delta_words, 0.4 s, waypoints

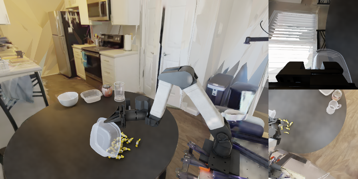R -128 420 549, -99 2 -11, 2 100 6, 14. Camera 625, 0 41 91, 100 0 0

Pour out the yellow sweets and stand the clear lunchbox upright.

R left 4 up 1 away 2 tipnear 2 cw 1 close 14
